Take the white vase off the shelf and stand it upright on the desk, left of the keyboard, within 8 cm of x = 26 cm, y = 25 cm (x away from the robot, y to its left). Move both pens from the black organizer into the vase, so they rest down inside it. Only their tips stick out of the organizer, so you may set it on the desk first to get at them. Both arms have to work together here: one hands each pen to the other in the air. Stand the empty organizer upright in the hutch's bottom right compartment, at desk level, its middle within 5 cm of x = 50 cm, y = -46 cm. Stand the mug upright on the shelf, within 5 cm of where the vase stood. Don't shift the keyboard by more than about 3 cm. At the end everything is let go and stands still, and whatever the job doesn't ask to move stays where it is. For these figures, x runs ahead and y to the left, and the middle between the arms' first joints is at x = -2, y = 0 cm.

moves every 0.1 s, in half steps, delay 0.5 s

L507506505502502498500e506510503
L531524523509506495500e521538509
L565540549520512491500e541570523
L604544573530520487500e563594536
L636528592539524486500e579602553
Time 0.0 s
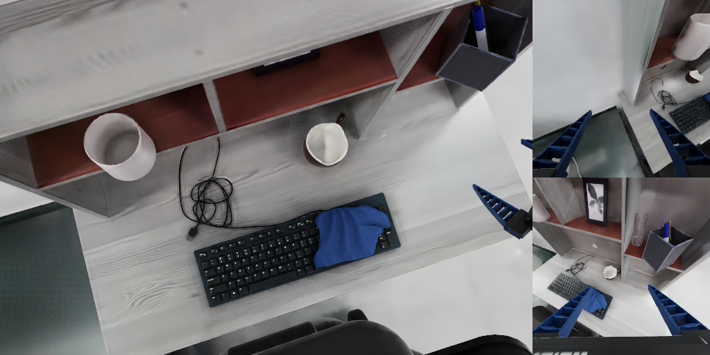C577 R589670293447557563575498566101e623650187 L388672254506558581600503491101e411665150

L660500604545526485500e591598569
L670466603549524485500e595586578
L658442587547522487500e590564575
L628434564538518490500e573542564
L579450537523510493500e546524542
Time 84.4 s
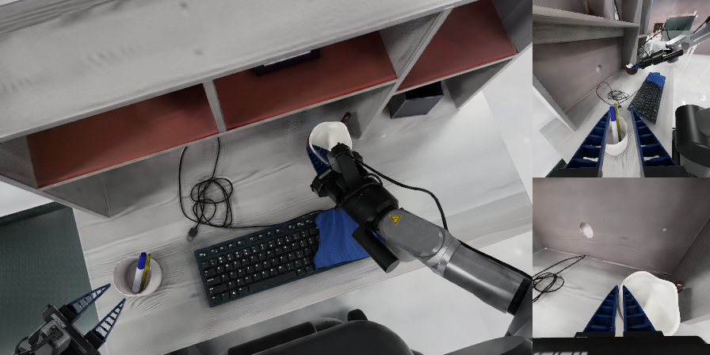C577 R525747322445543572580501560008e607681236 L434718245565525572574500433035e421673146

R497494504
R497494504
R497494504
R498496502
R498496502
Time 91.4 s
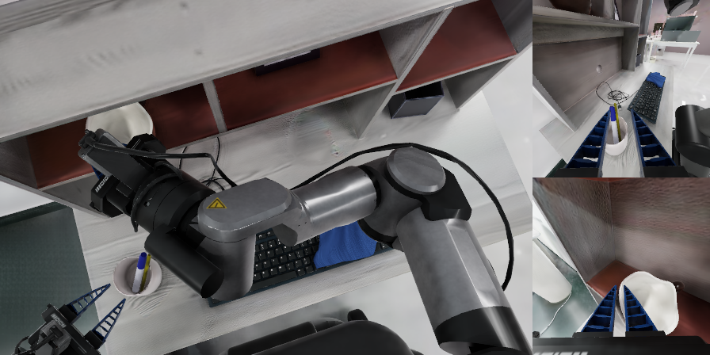C577 R437665299425540553558500582018e547658279 L434718245565525572574500433035e421673146

R509496493
R516488486
R520482487
R520480489
R520480489
R520480487
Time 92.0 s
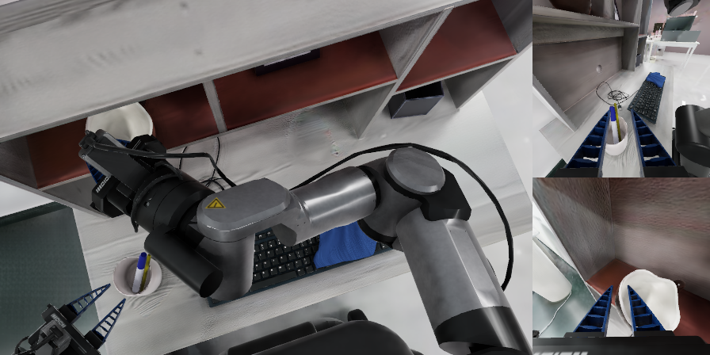C577 R437666298426541552558500582026e547658279 L434718245565525572574500433035e421673146

R520480489
R513484492
R506490499
R502496502
hold
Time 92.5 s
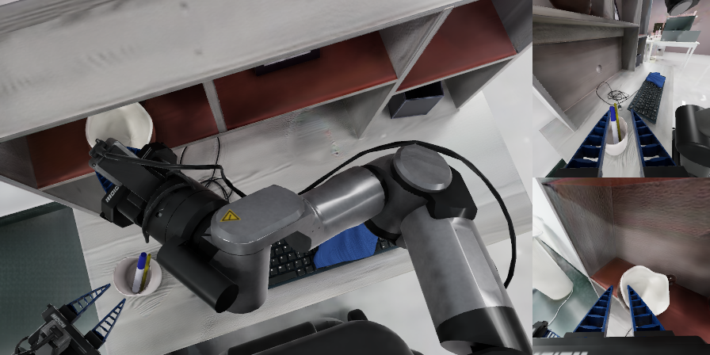C577 R442663294426542552558500582026e549658279 L434718245565525572574500433035e421673146

hold
hold
R500496502506500501500e500498502
R500494500520498499500e503492505
R501494494537494496500e507482509
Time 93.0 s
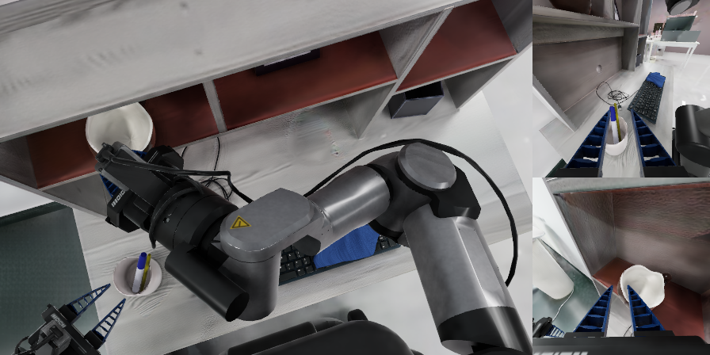C577 R444661293426542552558500582026e550657280 L434718245565525572574500433035e421673146

R502490488550490494500e512474512
R503490480556488492500e514470514
R507492471558484493500e516468515
R508496461554480492500e520468513
R512500461546482493500e519472511
R511502465535484495500e515478508
R508506477521490497500e509486505
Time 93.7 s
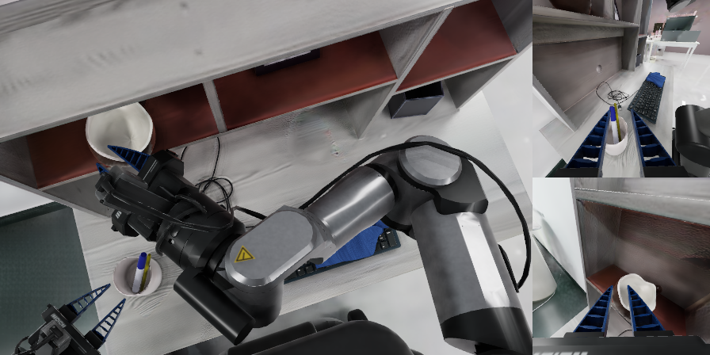C577 R444657293424526560554475580026e552653282 L434718245565525572574500433035e421673146

R504506488509496497500e502494502
R501502496
hold
hold
hold
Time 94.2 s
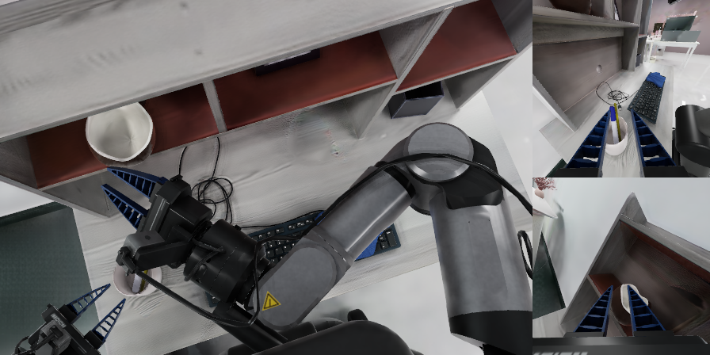C577 R447655285417505555542442570026e556647285 L434718245565525572574500433035e421673146

hold
hold
hold
hold
hold
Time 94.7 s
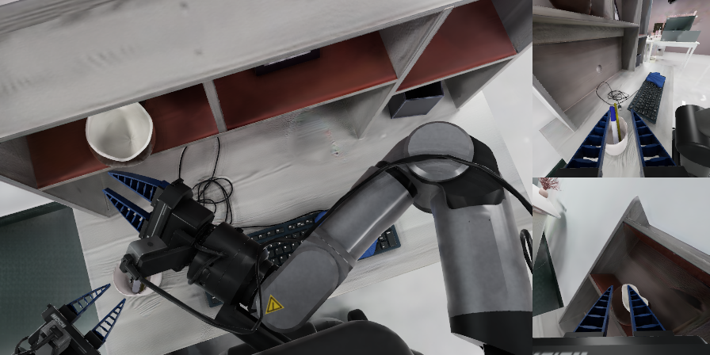C577 R447656284416504554541440569026e556646285 L434718245565525572574500433035e421673146

hold
hold
hold
hold
hold
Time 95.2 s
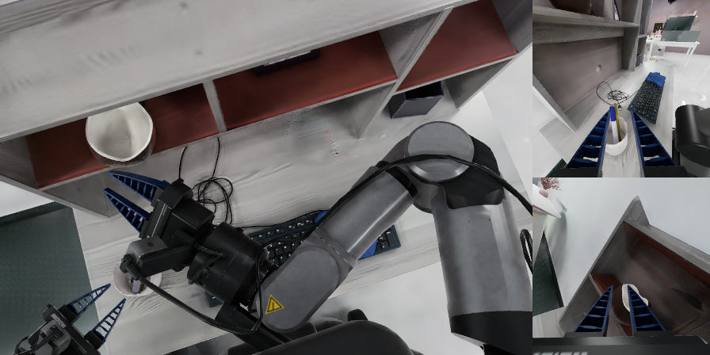C577 R447656284416505554541440569026e556646285 L434718245565525572574500433035e421673146

done
